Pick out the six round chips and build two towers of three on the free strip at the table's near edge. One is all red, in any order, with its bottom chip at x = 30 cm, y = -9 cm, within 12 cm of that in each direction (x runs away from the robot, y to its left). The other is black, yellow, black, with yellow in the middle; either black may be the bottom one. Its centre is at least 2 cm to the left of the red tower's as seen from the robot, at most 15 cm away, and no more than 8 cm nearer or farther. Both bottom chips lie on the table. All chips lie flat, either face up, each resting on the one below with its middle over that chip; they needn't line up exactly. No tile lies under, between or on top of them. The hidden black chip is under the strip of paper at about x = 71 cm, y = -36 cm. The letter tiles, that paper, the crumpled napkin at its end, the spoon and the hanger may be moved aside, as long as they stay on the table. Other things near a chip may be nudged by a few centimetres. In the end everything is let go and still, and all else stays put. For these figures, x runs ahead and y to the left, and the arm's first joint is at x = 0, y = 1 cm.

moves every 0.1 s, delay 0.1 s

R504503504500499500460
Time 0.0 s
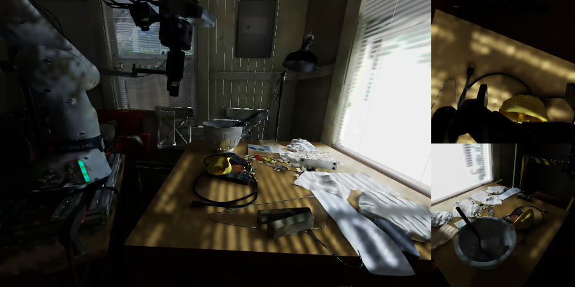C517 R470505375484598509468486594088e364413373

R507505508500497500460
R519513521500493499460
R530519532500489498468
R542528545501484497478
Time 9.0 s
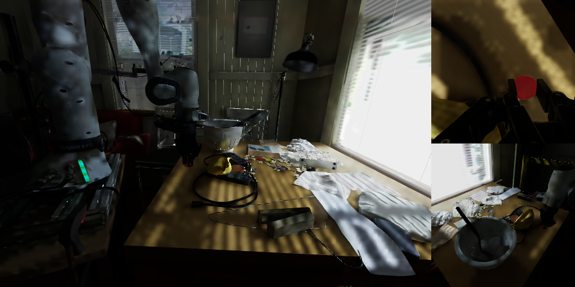C517 R473573411500600500425500566029e417411395

R493518491
R497511493
R498507494
R499505494
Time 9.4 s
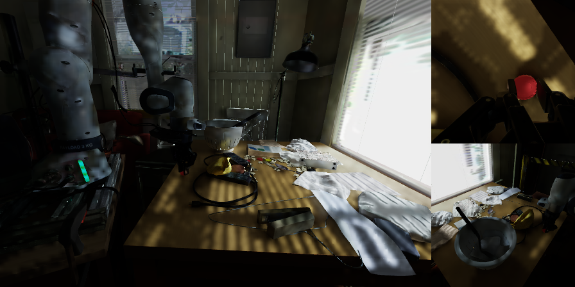C517 R470579409500600499426500567029e424414398

R500502495
R501500495
R501498496
R501498496
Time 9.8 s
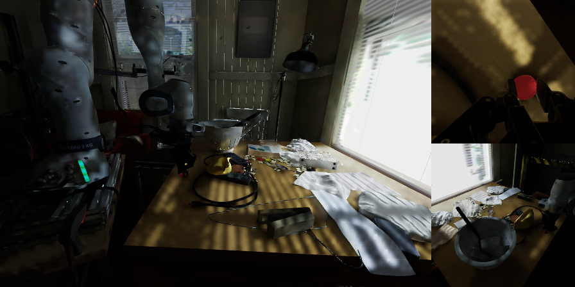C517 R470581409500600500426500567029e426415399

R501498496
R501498496
R501498497
R500498499
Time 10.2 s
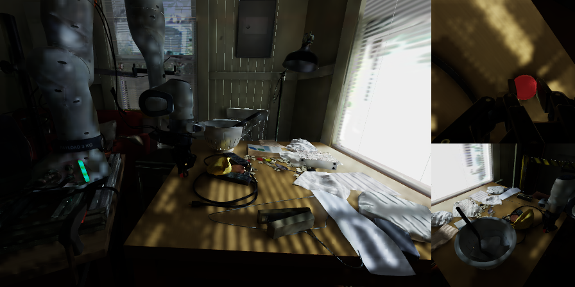C517 R470581408500600500425500567029e426415399

R500498500
R500498501
R500498501
R500498501
R500498501
R499498501
R499498501
hold
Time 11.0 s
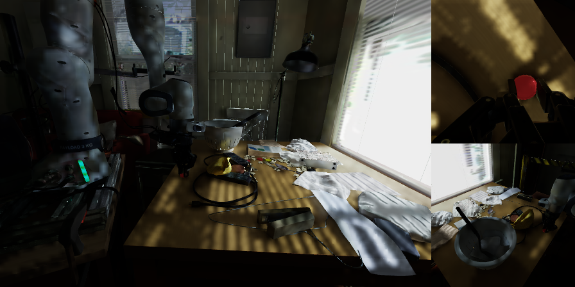C517 R470580407500600500425500567029e426415398

R498499500
R498500500
R497500500
R497500500
R497501500500500501521
R498502500500500501521
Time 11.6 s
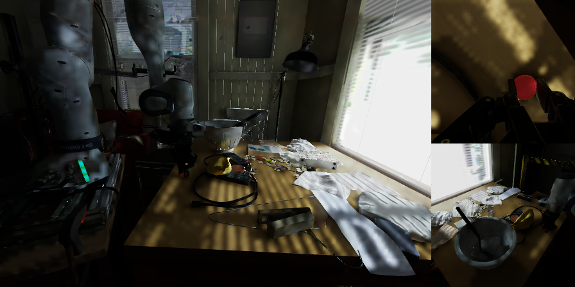C517 R471580408500600500425500567029e426415398

R499501500500500501521
R499500500500500500513
R502493501
R503487502500501500500
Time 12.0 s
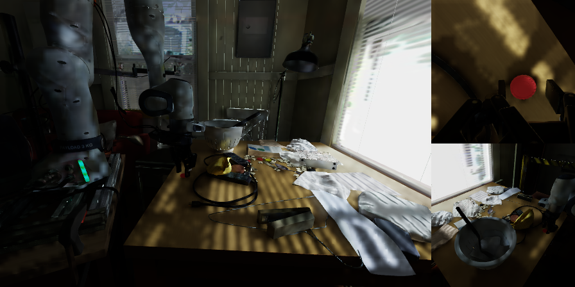C517 R470580408500600500425500566050e425414398

R509468505500503500500
R515452509500505500500
R530439518500507499492
R543432525500509499492
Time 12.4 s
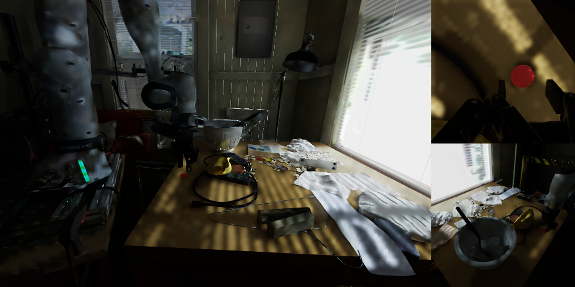C517 R472573409499600500427499568049e418412395

R558441532500513499494
R569454536499517499500
R577476539498518499500
R582493542498519500500
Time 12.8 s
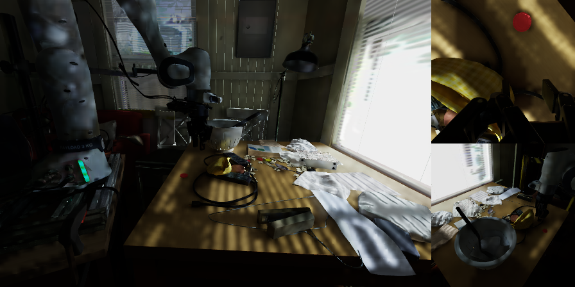C517 R488554418500600502435498576042e409409390

R585508545497519501500
R588516546496518502500
R590522548496518503500
R591525548496519502500
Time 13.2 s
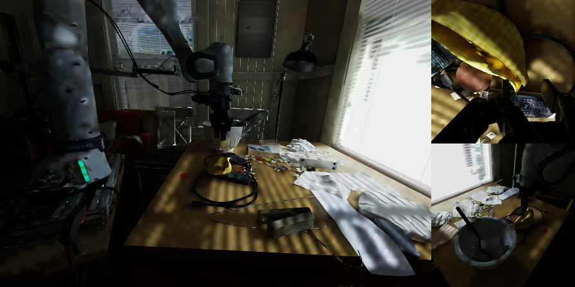C517 R509549430501600503449498586042e420413398

R591531548496521502500
R591536547496522502500
R588548546497517502500
R585558544497513501500
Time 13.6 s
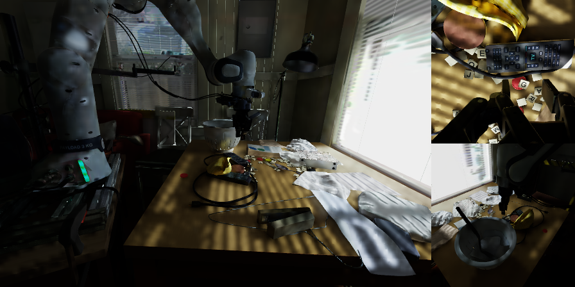C517 R533552443501600502466498594042e436424411

R573568536497509501500
R562574528497507501500
R546566519498505501500
R534555513499505501500
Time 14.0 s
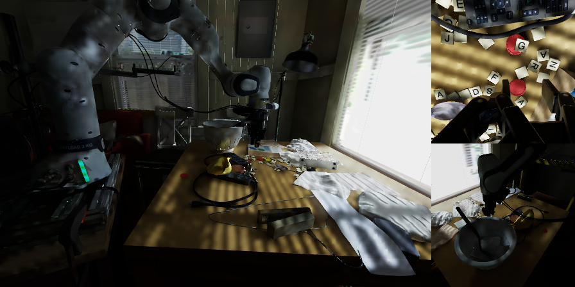C517 R551565453500600501474499596042e450442420

R523537507499504501500
R515524504499503501500
R510516502
R507514501
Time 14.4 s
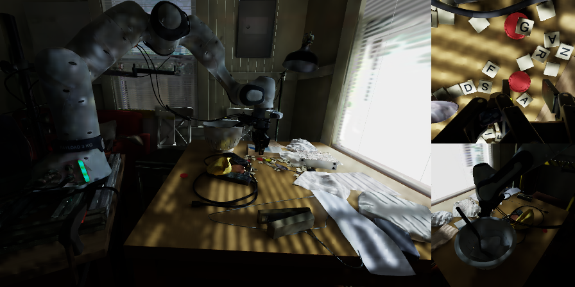C517 R556573455500600500475500597042e456452422

R505515500
R504516499
R503516498
R503512498
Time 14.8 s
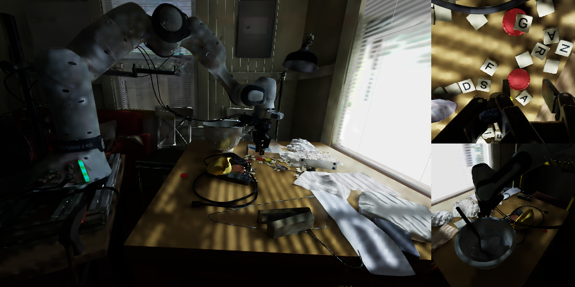C517 R557574456499600500476500597042e457454422

R502506499
hold
R501497501
R500496500
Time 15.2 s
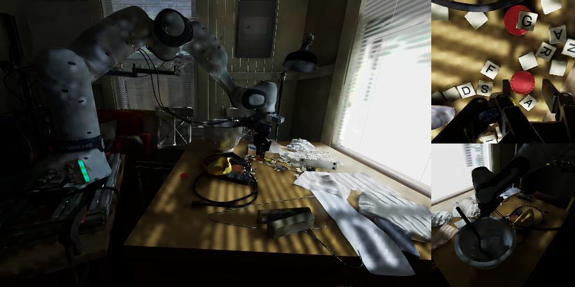C517 R558578455499600500477500597042e458456423

R499497499
R498498498
R497499498
R497498498
R497499498
R497499498
R497498498
R498500498
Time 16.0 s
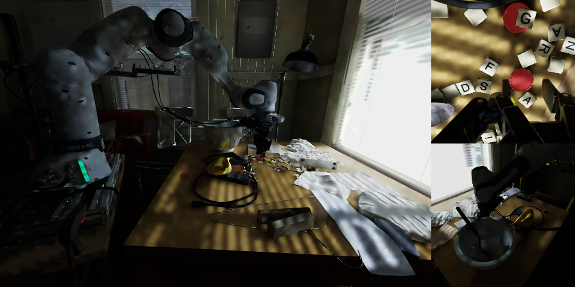C517 R558577456499600500477500597042e458456423

R499501499500500499500
R499504499
R499506499
R499507500
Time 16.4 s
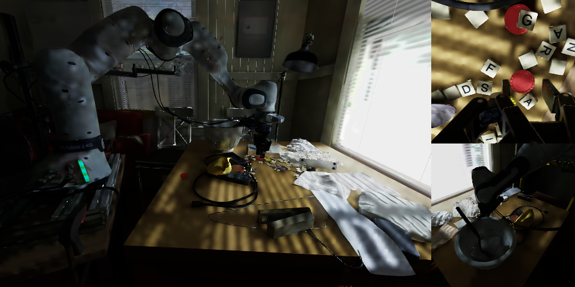C517 R558578455499600500477500597042e458456423

R500509500
R501510501
R502511501
R504509501
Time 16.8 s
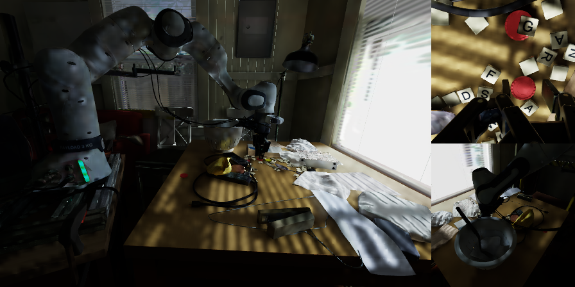C517 R557579455498600499477500597042e458456423

R505508501
R506507501
R506506502
R506506502
R507506502
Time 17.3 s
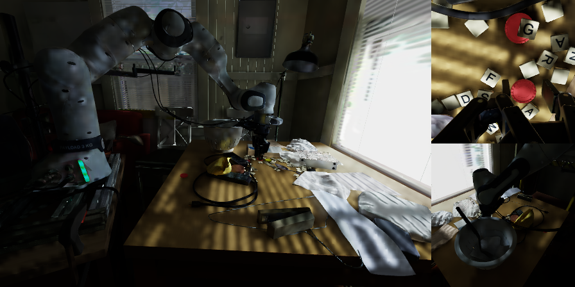C517 R556580455498600499477500597042e458456423

R505506501
R504505501
R502503501
hold
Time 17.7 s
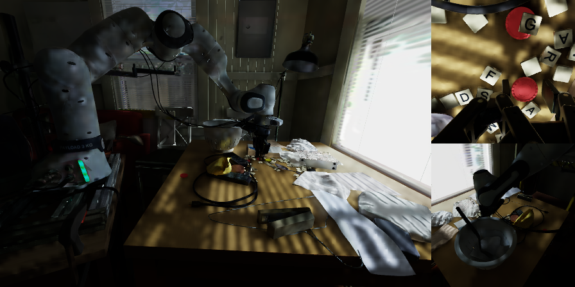C517 R557581455500600500477500597042e458457423

hold
R501498500
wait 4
R501498500500500501460
R500499500500500501460
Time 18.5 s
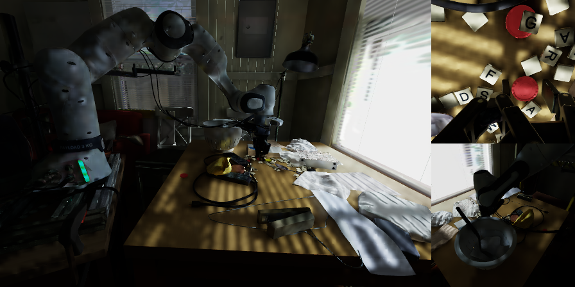C517 R558581455501600500477500597040e459457423

R499499500500500501462
R498500500500500502471
R496493499500500502471
R494487498500500502471
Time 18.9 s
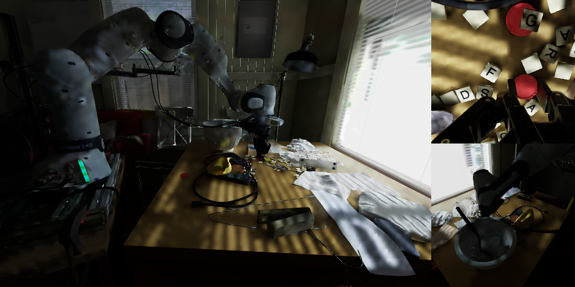C517 R558581455501600500477500597029e459457423

R488468494
R480451490
R462438479
R444432468499498501490
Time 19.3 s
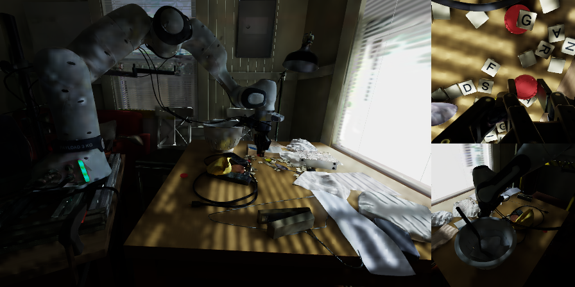C517 R558574455500600501478499597029e456452421

R425441457498497501490
R411452451498496501490
R403468447499495500490
R400481445500495499490
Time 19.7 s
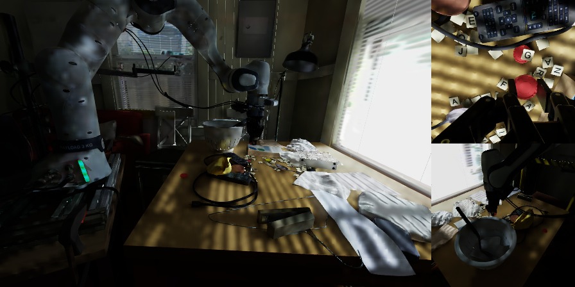C517 R543558446499600500477500597029e445433415

R399490444500495499490
R399494444500495499490
R401496446501495498490
R403497448502495498490
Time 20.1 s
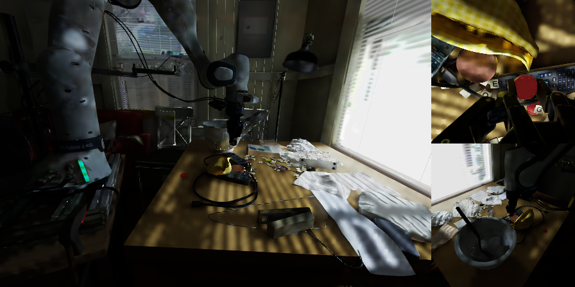C517 R517556432497600498475501597029e430419405

R404502450502495497490
R406507452502495497490
R413522458503497497490
R421535462503498497490
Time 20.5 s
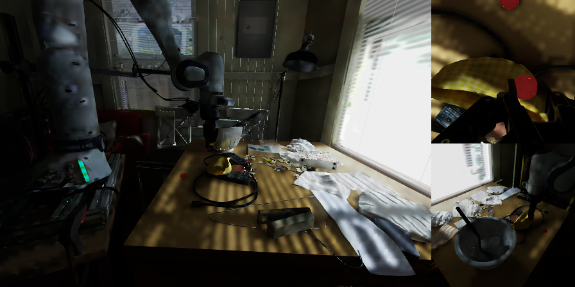C517 R492558418498600497470502595029e416411395

R438544470503499498490
R454549476502499498490
R472539483
R485531487
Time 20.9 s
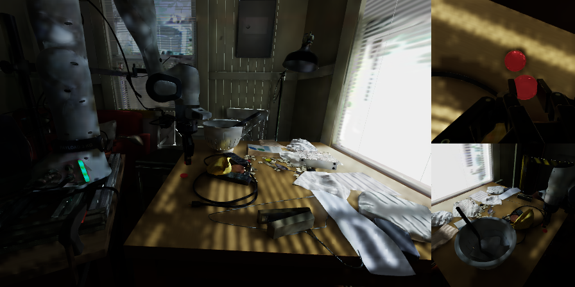C517 R473570410498600500470500595029e414410393

R493522491
R497516493
R498511494
R499509494
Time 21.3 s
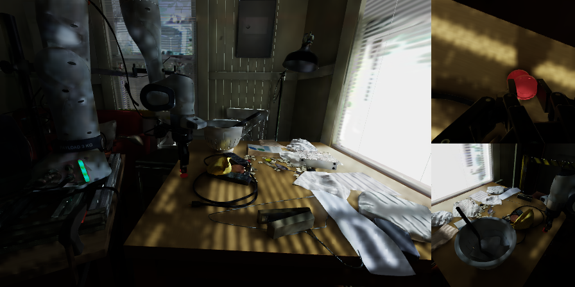C517 R470577409498600500469500595029e421413398

R500506494
R501504495
R502503495
R502502495
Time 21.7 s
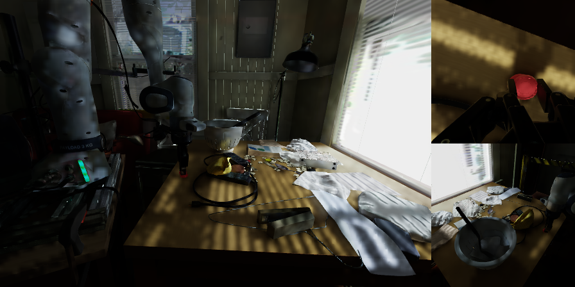C517 R469578409498600500469500595029e423414399

R502501495
R502501495
R501501496
R500501497
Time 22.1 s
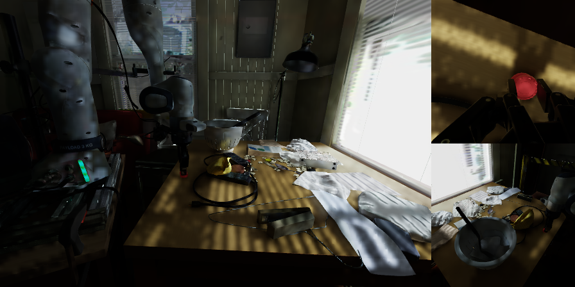C517 R470579408499600500469500595029e423414399

R499501498
hold
hold
hold
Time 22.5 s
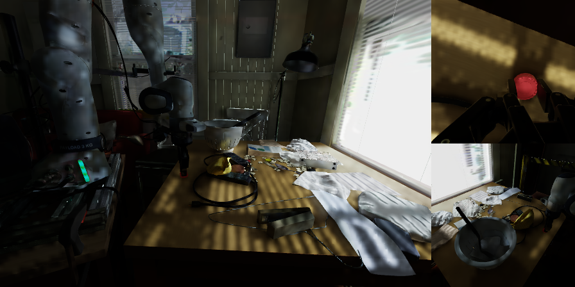C517 R470579407500600500469500595029e424414399

hold
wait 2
R500500500500500500521
R500500500500500500521
R500500500500500500521
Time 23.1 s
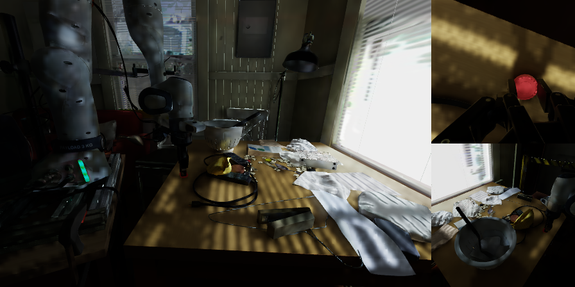C517 R470579407500600500469500595033e424414399

R500499500500500500513
R502492501
R503486503
R510467507
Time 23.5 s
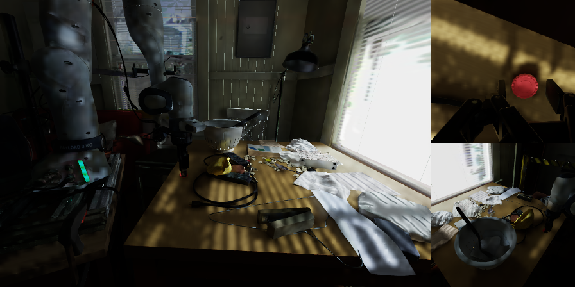C517 R470579407500600500469501595050e423414398

R514450513
R527437524501501501484
R539430532502502501484
R554441540501502501487
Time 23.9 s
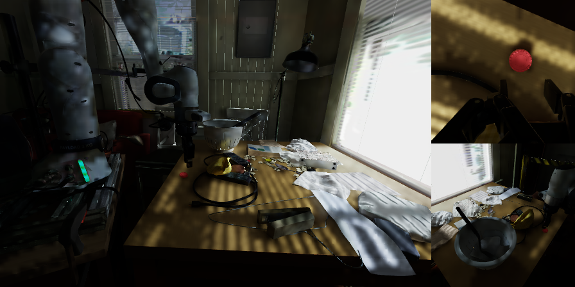C517 R477568411501600500467500595042e415410393

R564455544
R571475546498502502500
R575492549497501503500
R579504551496500504500
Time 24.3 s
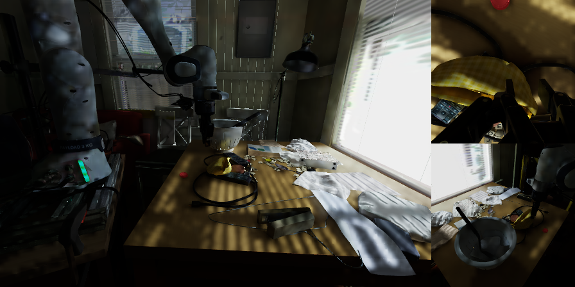C517 R495552423503600504469497595034e411410392

R581512552495499504500
R583517553495499504500
R584520553495499503500
R582530550496499503500
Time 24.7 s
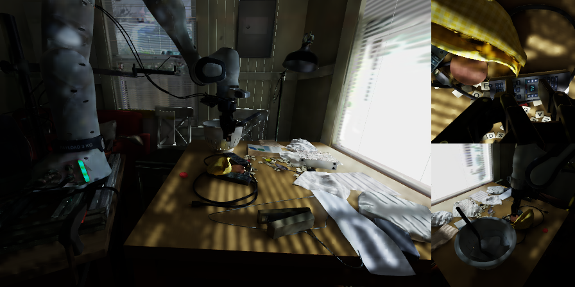C517 R517552437503600503469498595034e425417406

R580540548497499503500
R561555535497500503500
R544566524497500503500
R525559513497499503500
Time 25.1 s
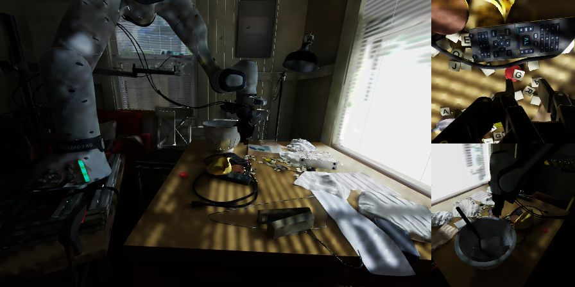C517 R537561449502600502469499595034e441430417

R514546507498499503500
R510525506
R508510505
R507501505
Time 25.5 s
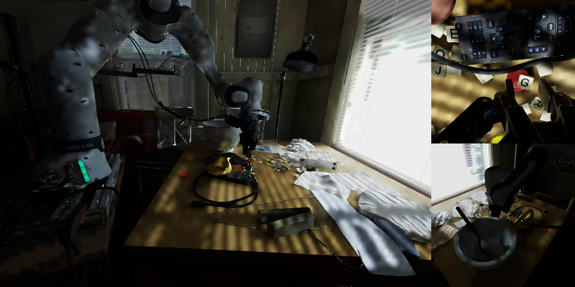C517 R540575450499600500469500595034e448441422

R505499504
R503500504
R502502503
R500503501
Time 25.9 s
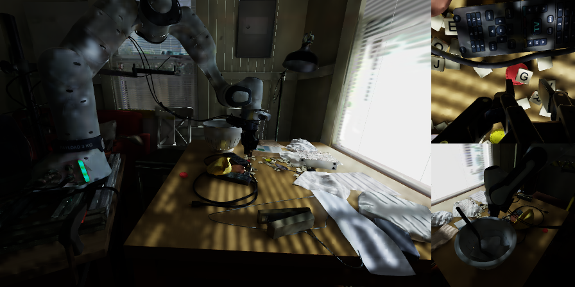C517 R542575451500600500469500595034e449442422

R499502500
hold
hold
hold
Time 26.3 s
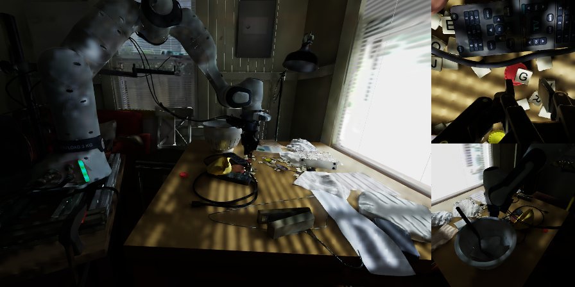C517 R542575452500600500469500595034e449442423

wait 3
R498501499
R497503500500500499500
R497505500
R497507500
R497508500
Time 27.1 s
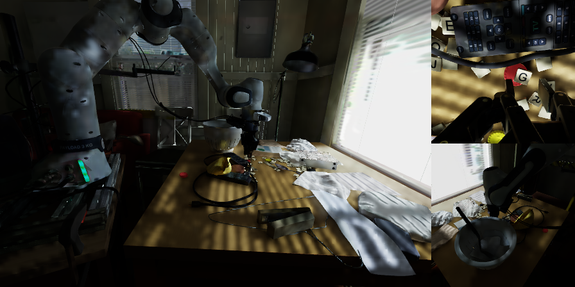C517 R542576452499600500469500595034e450443423

R497510500
R497510500
R498511501
R499508501
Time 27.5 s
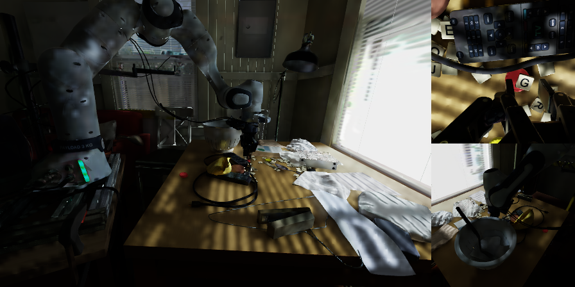C517 R541578451498600499469500595034e450443423

R500506502
R500503502
R501502502
R501502502
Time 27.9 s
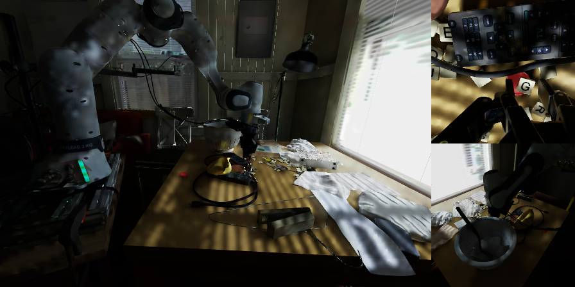C517 R540579451498600499469500595034e450444423

R501502502
R499502501
R498502500
hold
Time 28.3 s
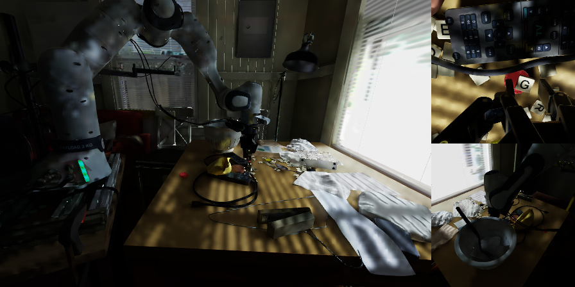C517 R541580452500600500469500595034e450444423

hold
hold
R500498500
R500498500
R500497500500500501466
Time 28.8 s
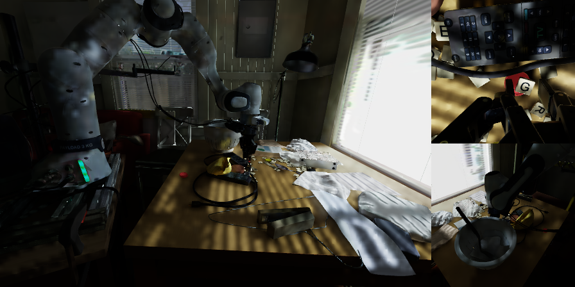C517 R541580451500600500469500595034e450444423

R500497500500500501466
R500491501500500501470
R500486501500500501478
R500481501500500501478
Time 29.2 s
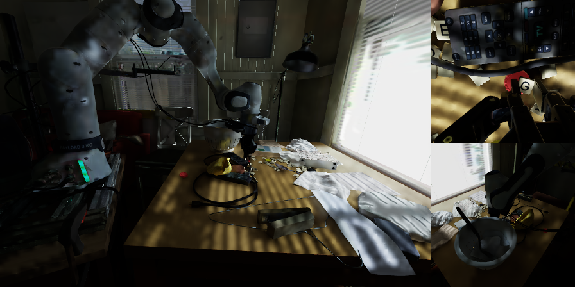C517 R541579452501600500469500595022e450444423

R500479500499500501478
R502484494499499502490
R505490487498498502490
R514497473498495502490
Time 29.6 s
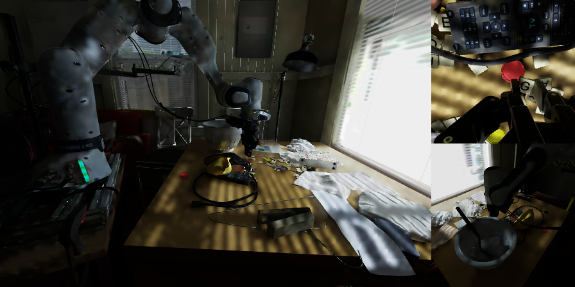C517 R542574453501600502468499595022e449442422

R522501462498493502490
R523508462498493502490
R521516468498494502490
R514522482498496502490
